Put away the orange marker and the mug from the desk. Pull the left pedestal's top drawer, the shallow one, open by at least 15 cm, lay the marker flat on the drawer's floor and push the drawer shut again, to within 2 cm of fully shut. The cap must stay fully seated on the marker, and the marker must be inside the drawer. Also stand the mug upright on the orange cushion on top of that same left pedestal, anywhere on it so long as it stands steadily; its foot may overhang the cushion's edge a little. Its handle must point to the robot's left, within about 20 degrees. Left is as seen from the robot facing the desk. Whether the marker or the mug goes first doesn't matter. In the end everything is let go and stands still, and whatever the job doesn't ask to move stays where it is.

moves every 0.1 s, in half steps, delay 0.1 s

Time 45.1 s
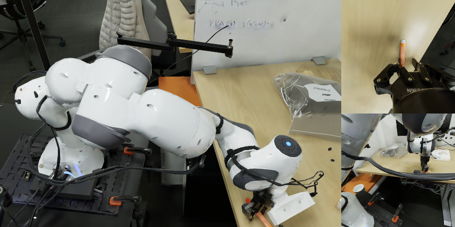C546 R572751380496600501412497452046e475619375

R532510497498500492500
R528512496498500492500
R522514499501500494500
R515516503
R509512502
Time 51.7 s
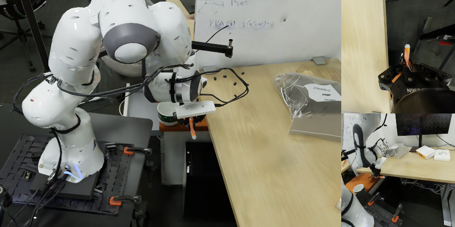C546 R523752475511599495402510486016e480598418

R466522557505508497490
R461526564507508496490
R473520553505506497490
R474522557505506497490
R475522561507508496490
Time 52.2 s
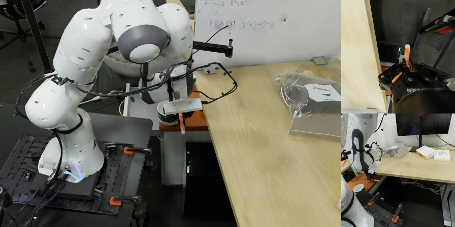C546 R514757486511599499401511490016e485601423

R468526569509508496490
R476522557507506496490
R474524557508506498490
R473526561510508498490
R468530567512508497490
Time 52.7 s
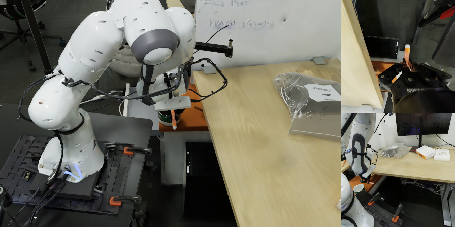C546 R506761497511599504401512495016e490607428

R477524554508506498490
R473528555508506498490
R474532557509508496490
R469536562509508496490
R464542566509510496490
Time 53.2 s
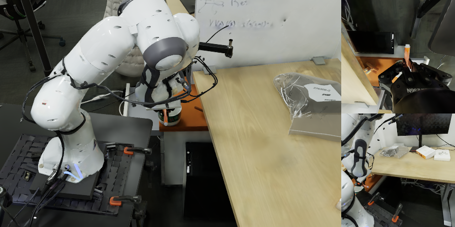C546 R497767508510599511401510499016e496614432

R464544568507510496490
R469540564507508496490
R470542566507510494490
R470542568507510494490
R477534563505510495490
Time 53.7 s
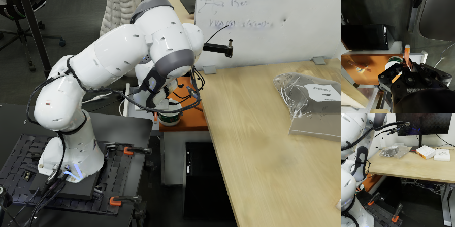C546 R486775518509598516400509505016e502625438

R476536567505510495490
R477538571505510495490
R489528560505508493490
R488534564503510493490
R489538570503512493490
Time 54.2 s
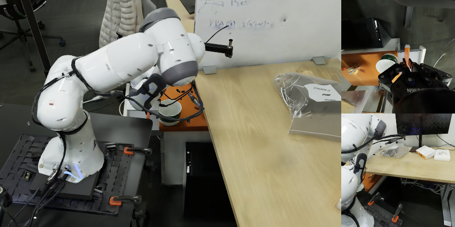C546 R478783527509598518401507509016e505637444

R497528558503510493490
R496534562503510493490
R497536560503510493490
R499534558503510493490
R500532553501510494490
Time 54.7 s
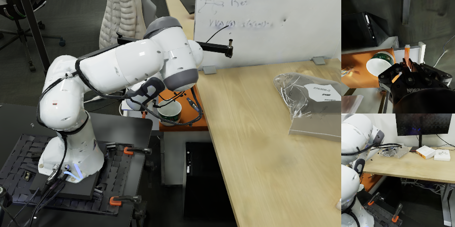C546 R472791535509598519401506514016e506647451

R502528547501508494490
R507520541501508494490
R512514536501506494490
R515508531500506492490
R519506529500506492490
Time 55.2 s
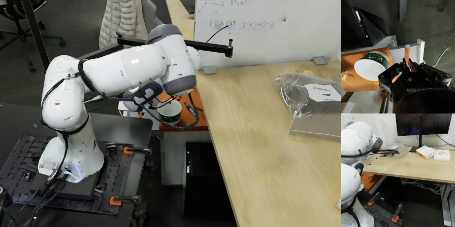C546 R469797540508598518402505517016e506655455

R518504527500506492490
R518502527500506492490
R518502527500504492490
R520498524500504492490
R523494519500504492490
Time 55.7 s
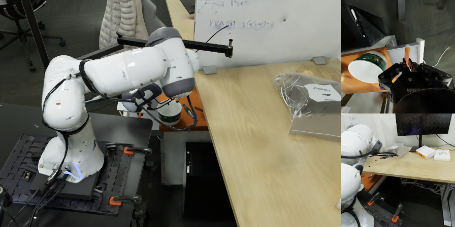C546 R467800542508598518402505518016e506658457

R524490517500504492490
R526486515500504490490
R528486514500502490490
R528486514500502490490
R522486514500502492490
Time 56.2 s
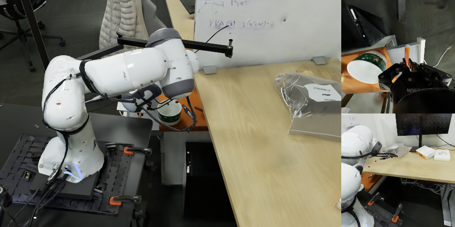C546 R468800543510598518402506519016e505659457

R514488509
R509492504
R506494499
R503496497
R503496495
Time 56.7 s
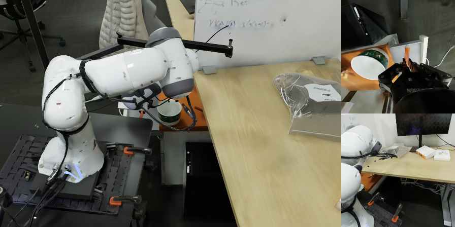C546 R470799545512598518402509520016e505659457

R503496495
R501498496
R499498496
R497498495
R497500495
R497500495
R499500496
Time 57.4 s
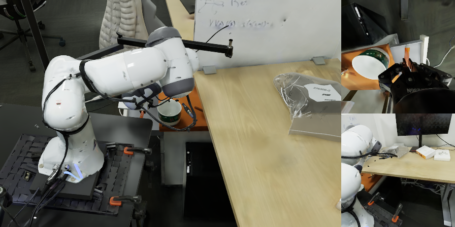C546 R470799545513598518402509520016e505658457

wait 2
R501508504498502502490e499506504
R502530520495506505490e492528520
R501562541492512508490e481556545
R498600562484520512490e463592572
R483638580481522517490e443626595
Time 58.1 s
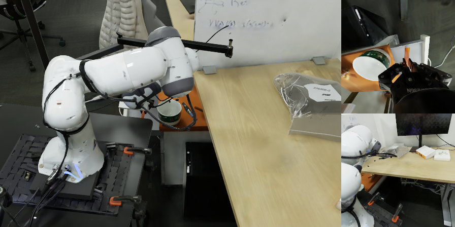C546 R472802546512598515404509525016e503662461

R469666583477524517490e425650603
R461680572478522519490e411662598
R459680554479520517490e406660583
R463662535483516516490e413644561
R474628522489512513490e430614536
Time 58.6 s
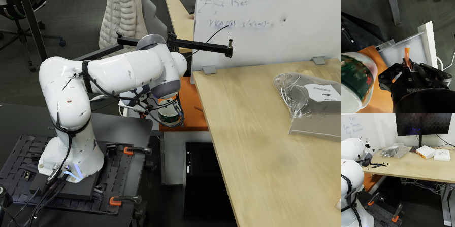C546 R467825557507600500408506539016e493678476

R485588514494506510490e453582517
R494558510498502509490
R497538505499500506490
R495528503500498508490
R490524502500498508490
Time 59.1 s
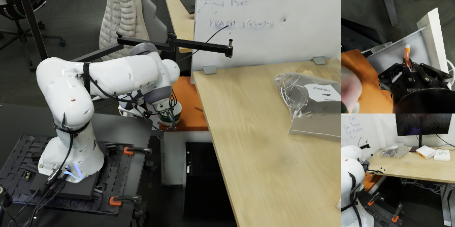C546 R467833558506600497410506543016e487687479

R486524501500496508490
R486522503499496506490
R488518503499496504490
R493510504
R497504505
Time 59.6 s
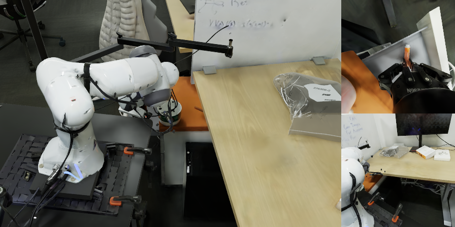C546 R465836558502600497409504542016e486689479

R501498504
R502496502
R502496500
R500496498
R500496498
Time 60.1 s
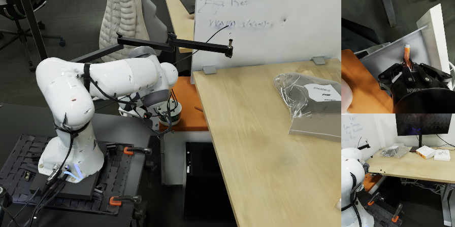C546 R465836559502600497409503541016e485690479

R502496498
R501498496
R501498496
R501498496
R501498496
R501498496
R501498496
R501498496
R501498496
R501498496
R501498496
R501498496500500500521
R501498496500500500521
R501498496500500500520
R502498498500500500511
hold
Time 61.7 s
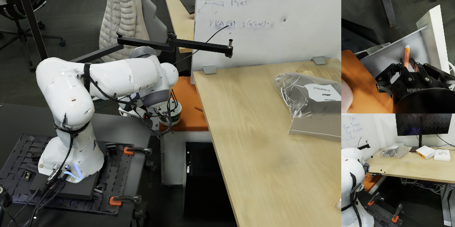C546 R465837558502600497409503542036e486690479

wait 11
R493494497500502500500e503496497
R475476491500506502500e516486488
R451446484499512506500e534472476
R429412477502518508500e550458460
R420378473504522507500e565444444
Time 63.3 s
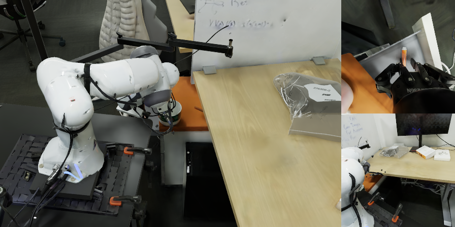C546 R459832557499600497410501544036e489687476

R419356469506522507500e571434435
R431348466509520504500e568432429
R445362467508518500500e559436435
R467394473508514498500e544450449
R483434481505510497500e526468468
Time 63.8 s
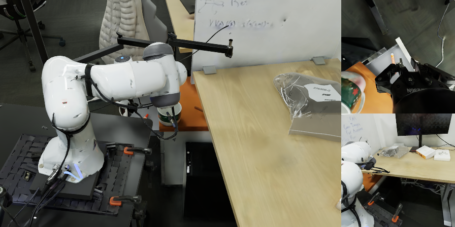C546 R446809553495600501415495553036e498679468

R496464493503508497500
R502482502503506497500
R504490507503506497500
R505492511503506497500
R507492511503506497500
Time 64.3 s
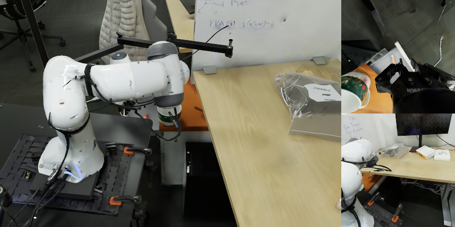C546 R445806550496600502416495554036e501676465

R507492511
R504494507
R501496504
hold
hold
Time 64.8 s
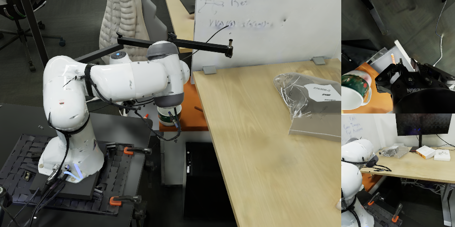C546 R446804552497600503417496555036e500677466

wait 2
R490516502498502498500e489508517
R462556504494510493500e463526553
R428606506490520484500e425550597
R399652506488526476500e384572633
R391668506490524472500e361584640
R412646510492520475500e372576613
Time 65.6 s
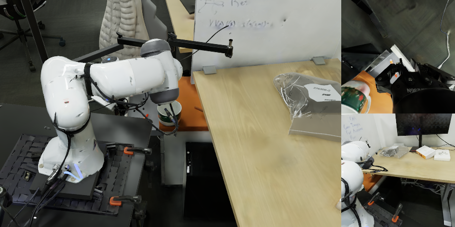C546 R435818549505600498424505564036e493680475

R452600513496512484500e411556569
R487560513500508492500
R509534512
R513524505
R506522501
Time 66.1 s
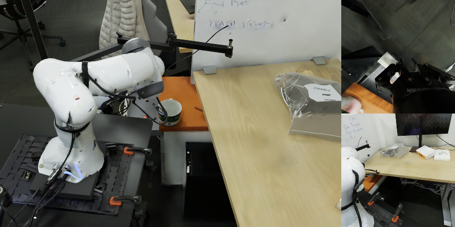C546 R429828551513599496428512568036e480687486

R500522498
R495520497
R492516500
R492510502
R493504506
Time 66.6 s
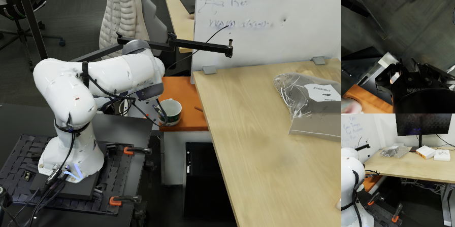C546 R429830550513599496429512569036e480688486

R497500507
R499498506
R501498504
hold
hold
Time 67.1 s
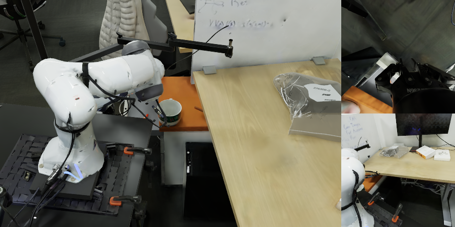C546 R429831551512599496429511569036e480689486

hold
hold
hold
R572512508502506481500e500498502
R730528530510520442500e498502500
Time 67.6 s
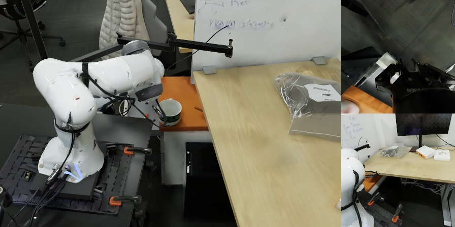C546 R430831551513599497428512568036e480689486

R720526528508522445500e498502500
R827508539516532416500e496504501
R757496530514526433500e495502503
R755478529515526431500e493502504
R664476518510520455500e493500506
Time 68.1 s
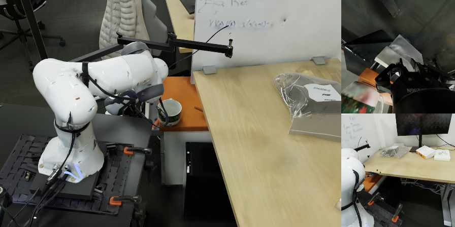C546 R474835557547588500444530578036e480690485

R597478511508514470500
R546484504504510481500
R522488497503508485500
R517492492501508487500
R516492490502506489500
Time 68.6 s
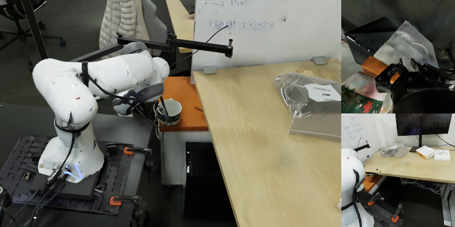C546 R484833559556583500451533581036e479690486

R516494490500506492500
R514496491501504494500
R513496493
R507498494
R503500495
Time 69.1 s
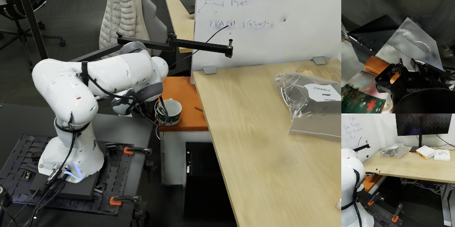C546 R486832559559581500454534582036e479690486

hold
R473496490497498505500e509498494
R428484479496498511500e519494485
R403476477495496515500e525492482
R410478481497498515500e525494482
R434484490499498513500
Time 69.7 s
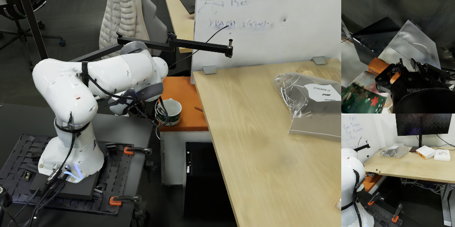C546 R479831556558581499453535581036e479689486

R462490494500500510500
R475494497502500510500
R477494499502500510500
R475494499502500510500
R476496501500500508500
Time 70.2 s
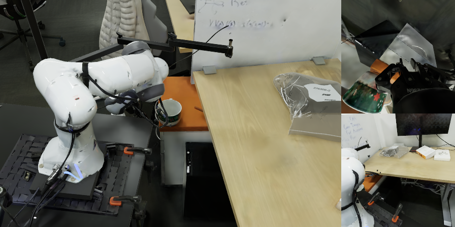C546 R476829555556583499452534581036e481689485

R482498502499500506500
R490500502
R496502501
R500504498
R500504498
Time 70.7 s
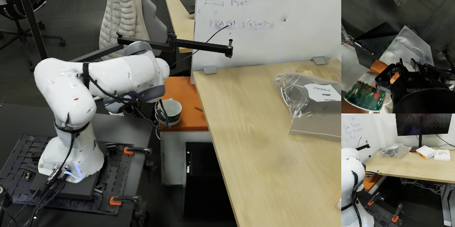C546 R474829556554584499451532581036e482688484

R500504500
R500504500
R500504500
R500504500
R500504500
R500504500
R500504500
R500504500
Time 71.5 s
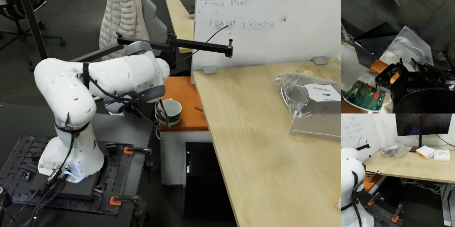C546 R474829555554584499451533581036e482688484

R500504500
R500504500
R498504500
hold
hold
hold
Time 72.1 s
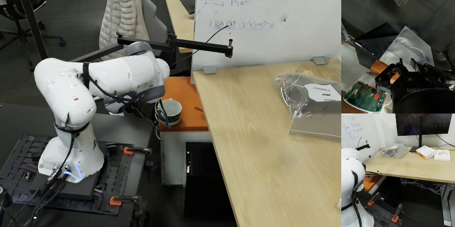C546 R474829555554584498451533581036e482689484

hold
hold
hold
hold
hold
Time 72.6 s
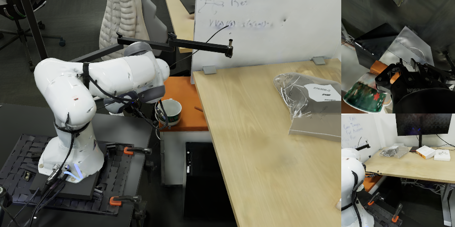C546 R474829555554584498451533581036e482689484

hold
hold
hold
hold
hold
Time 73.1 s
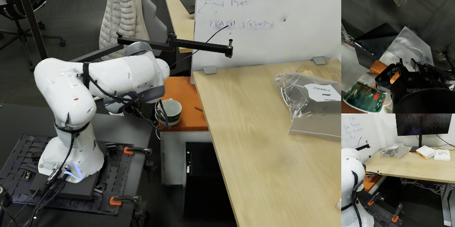C546 R474829555554584498451533581036e482689484

hold
hold
hold
hold
hold
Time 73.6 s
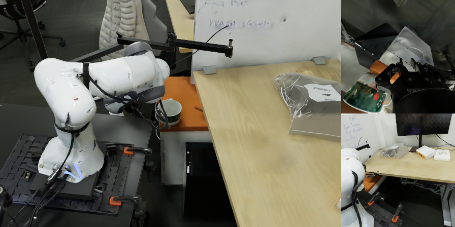C546 R474829555554584498451533581036e482689484

done
